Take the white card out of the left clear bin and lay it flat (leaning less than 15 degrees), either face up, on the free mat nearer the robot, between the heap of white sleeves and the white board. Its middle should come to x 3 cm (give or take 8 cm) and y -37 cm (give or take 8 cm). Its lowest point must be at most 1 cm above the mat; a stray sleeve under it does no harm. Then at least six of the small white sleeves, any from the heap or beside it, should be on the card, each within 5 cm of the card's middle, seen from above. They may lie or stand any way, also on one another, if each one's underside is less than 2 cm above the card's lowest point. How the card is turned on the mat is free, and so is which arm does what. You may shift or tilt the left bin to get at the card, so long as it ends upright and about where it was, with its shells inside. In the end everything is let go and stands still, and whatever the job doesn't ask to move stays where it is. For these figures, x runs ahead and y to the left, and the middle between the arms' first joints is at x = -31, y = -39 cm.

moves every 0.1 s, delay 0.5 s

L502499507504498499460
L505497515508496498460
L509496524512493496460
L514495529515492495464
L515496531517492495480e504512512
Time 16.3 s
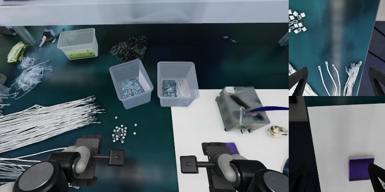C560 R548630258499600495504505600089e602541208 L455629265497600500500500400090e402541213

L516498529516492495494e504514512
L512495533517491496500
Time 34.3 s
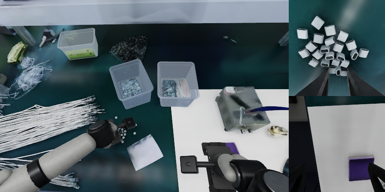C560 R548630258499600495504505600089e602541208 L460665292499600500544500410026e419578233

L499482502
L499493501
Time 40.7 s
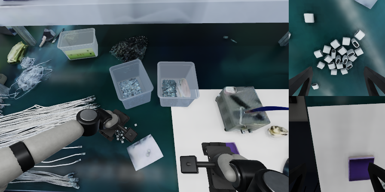C560 R548630258499600495504505600089e602541208 L465661301499600499442499419075e422560239

hold
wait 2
L500502502500499500495
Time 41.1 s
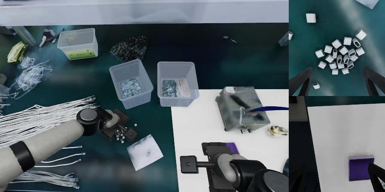C560 R548630258499600495504505600089e602541208 L465661302500600499442499419075e422560239

L500504504500497500495
L500507503
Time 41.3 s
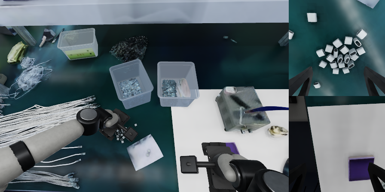C560 R548630258499600495504505600089e602541208 L465661302500600499442499418075e422560239

L501508500
L500508499
L500507500
L500505500
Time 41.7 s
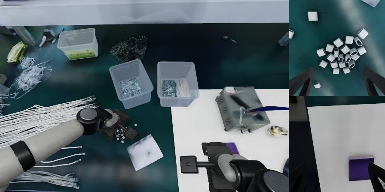C560 R548630258499600495504505600089e602541208 L465661303500600499443499418072e423561240

L501502500
L501501500500499500495
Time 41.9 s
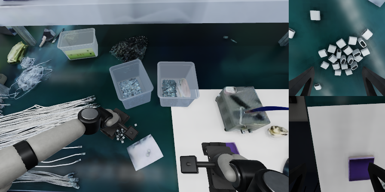C560 R548630258499600495504505600089e602541208 L465662303500600499444499417070e423562240

L501501500500500500495
L501501500500500500492
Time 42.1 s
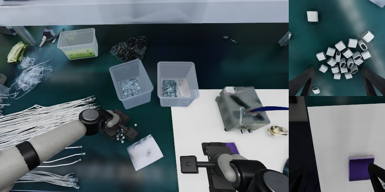C560 R548630258499600495504505600089e602541208 L465664303500600499444499417070e424563240

L499500499500500500492
L499500499500500500492
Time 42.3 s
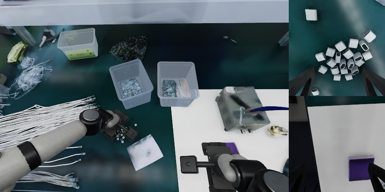C560 R548630258499600495504505600089e602541208 L465665303500600499444499417070e424563240

L500501499500500500492
L501500499500500500492
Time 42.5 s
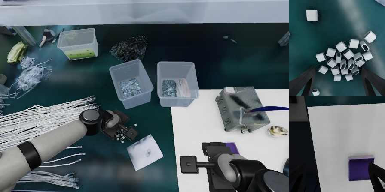C560 R548630258499600495504505600089e602541208 L465665303500600499444499417066e424563240

L500500499500500500492
L499500499500500500492
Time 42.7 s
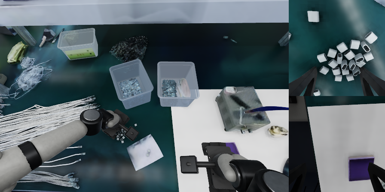C560 R548630258499600495504505600089e602541208 L465665303500600500444500417060e424564240

L500500500500500500492
L501500500500500500492
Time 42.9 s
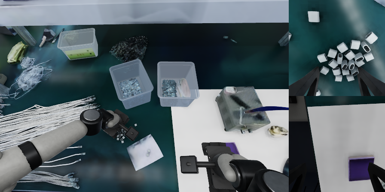C560 R548630258499600495504505600089e602541208 L465665303500600500444500417054e424564240

L500500500500500500492
L499500500500500500492
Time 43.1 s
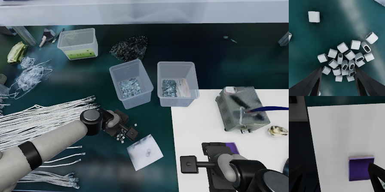C560 R548630258499600495504505600089e602541208 L465665303500600500444500417047e424564240

L500500500500500500492
L500500500500500500495
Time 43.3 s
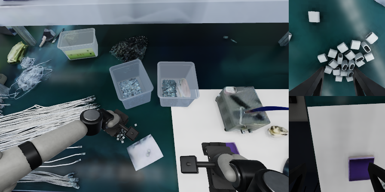C560 R548630258499600495504505600089e602541208 L465665303500600500444500417040e424564240

L500500500500500500506
L500496500
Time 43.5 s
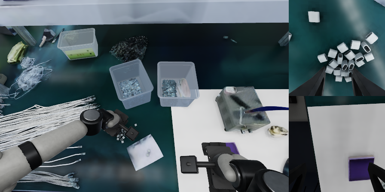C560 R548630258499600495504505600089e602541208 L465665303500600500444500417037e424564240

L500493500
L501484501
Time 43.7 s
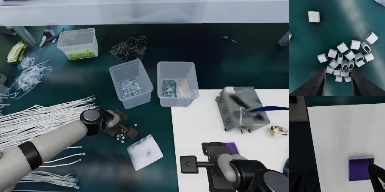C560 R548630258499600495504505600089e602541208 L465665303500600500444500417036e424564240

L499477501
L498483500
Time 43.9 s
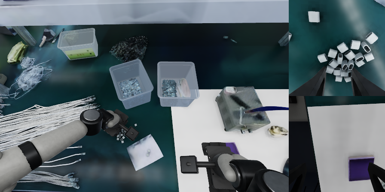C560 R548630258499600495504505600089e602541208 L465665303500600500444500417036e424564240

L498494499
L499501497
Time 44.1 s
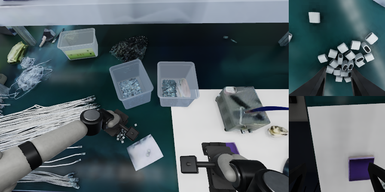C560 R548630258499600495504505600089e602541208 L466664303500600500444500417036e424563240

L500502496
L500502496
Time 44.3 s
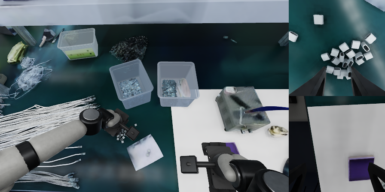C560 R548630258499600495504505600089e602541208 L466661304501600500444501417036e423562240

L500501497
L500501498
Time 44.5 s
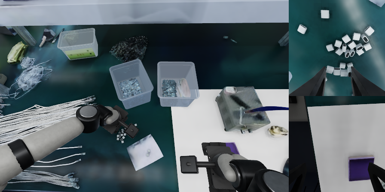C560 R548630258499600495504505600089e602541208 L466658305501600502444502417036e422560240

hold
hold
L512498490
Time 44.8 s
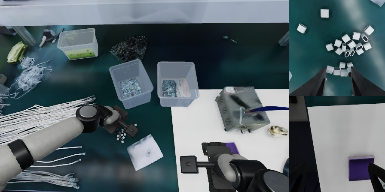C560 R548630258499600495504505600089e602541208 L466658305501600502444502417036e422560240

L523495481
L530494476
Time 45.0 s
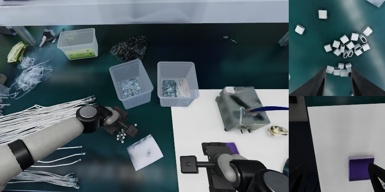C560 R548630258499600495504505600089e602541208 L466658304501600501444501417036e422560240

L528493481
L529494482
L519496488
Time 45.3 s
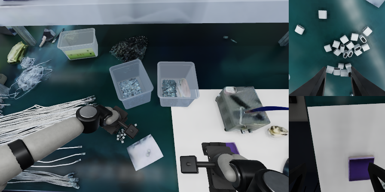C560 R548630258499600495504505600089e602541208 L466658303500600501444501417035e422559239

L522499487
L524502485
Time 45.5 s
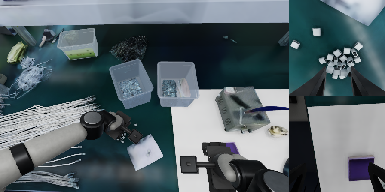C560 R548630258499600495504505600089e602541208 L471658298500600499444499417035e422559239

L531505478
L524502488
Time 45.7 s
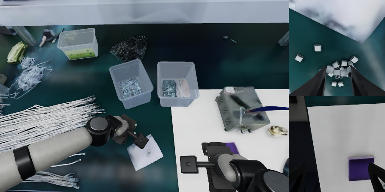C560 R548630258499600495504505600089e602541208 L475657293500600500445499417035e422559239

L519505490
L519508490
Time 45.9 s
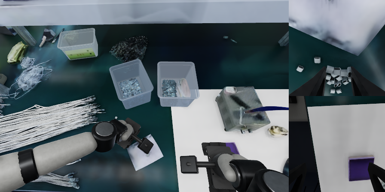C560 R548630258499600495504505600089e602541208 L479657290500600499445499417035e423559239

L515513491
L512515496
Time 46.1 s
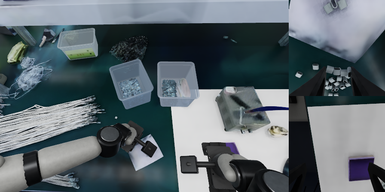C560 R548630258499600495504505600089e602541208 L483658286499600499445498416035e424560240

L505508503
L500503505
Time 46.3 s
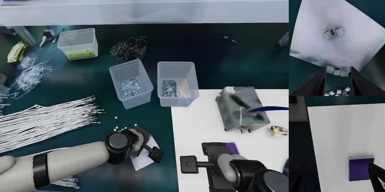C560 R548630258499600495504505600089e602541208 L489659283500600498444499417035e425561241

L500500504502500500514
L499500505502500500513
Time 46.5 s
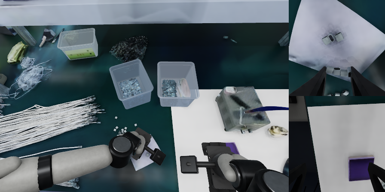C560 R548630258499600495504505600089e602541208 L490661280499600499445498416035e426563241

L499500504501500500508
L499500504
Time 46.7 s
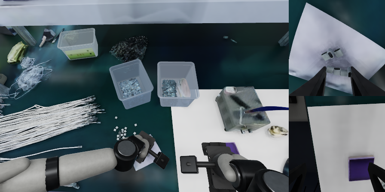C560 R548630258499600495504505600089e602541208 L493663279500600498444499417035e428565241

L499499503
L500499503
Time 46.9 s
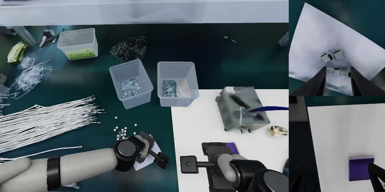C560 R548630258499600495504505600089e602541208 L493664279500600498445499417037e428566241

L501486502
L499473501
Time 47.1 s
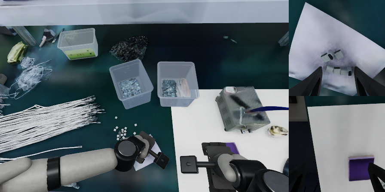C560 R548630258499600495504505600089e602541208 L493664279500600499445499417047e428566241

L488462503501497500500
L471460505500493501500
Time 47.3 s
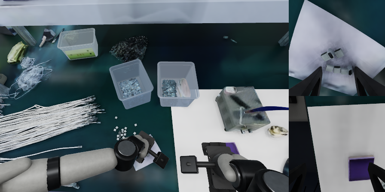C560 R548630258499600495504505600089e602541208 L492664279500600499445499417047e428566241

L462469507499490501500
L464476508500490500500
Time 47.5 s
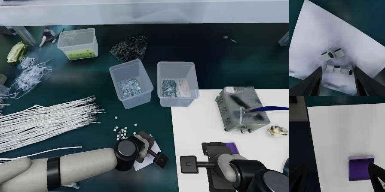C560 R548630258499600495504505600089e602541208 L492664279500600499445499417047e428565241

L467482505500491500500
L469484503499492500500
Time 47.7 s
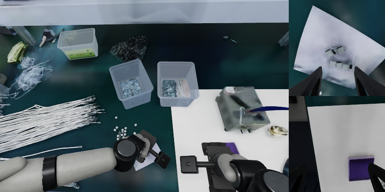C560 R548630258499600495504505600089e602541208 L493658279501600500444500417047e426562241

L474484504499493500500
L479485505500494500500
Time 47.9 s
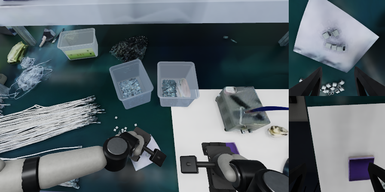C560 R548630258499600495504505600089e602541208 L487651281500600500448500414047e422557239

L485488502500496499500
L489491501499497499500
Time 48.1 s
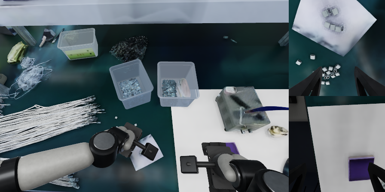C560 R548630258499600495504505600089e602541208 L480647282500600500454500411047e418553236

L491491502500497499500
L494492502
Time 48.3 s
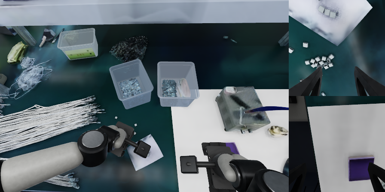C560 R548630258499600495504505600089e602541208 L473645283499600500460499409047e415550233

L495493500500498499500
L497494500
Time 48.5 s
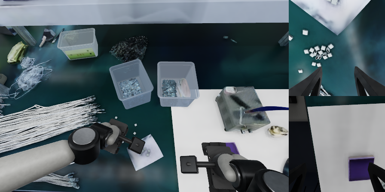C560 R548630258499600495504505600089e602541208 L469643284499600500463500407047e413548231

L497494501
L497494502499499499500
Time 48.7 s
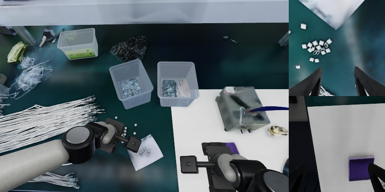C560 R548630258499600495504505600089e602541208 L466641285499600500465500406047e412547230

L497493502499498499500
L497494501
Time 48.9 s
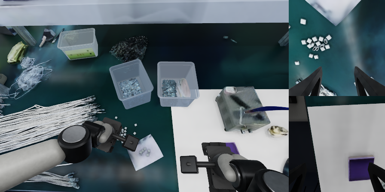C560 R548630258499600495504505600089e602541208 L465641285499600500467500406047e411546229

L497495500
L499497500
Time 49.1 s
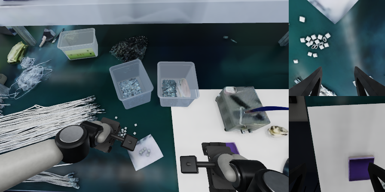C560 R548630258499600495504505600089e602541208 L464640285499600500467500406047e411546228

L501497500
L502497499
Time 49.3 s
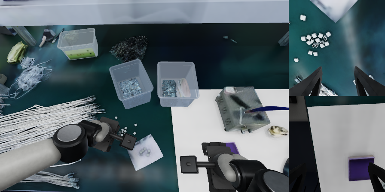C560 R548630258499600495504505600089e602541208 L463639285500600500468500405047e411545228

L502497499
L501497500
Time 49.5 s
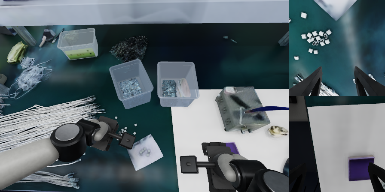C560 R548630258499600495504505600089e602541208 L462639286500600500469500405047e410545228

L501498500
L501498500
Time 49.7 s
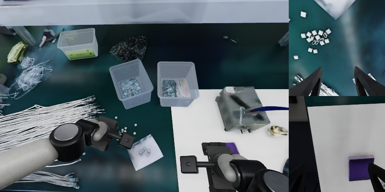C560 R548630258499600495504505600089e602541208 L462639286500600500469500405047e410545227

hold
hold
hold
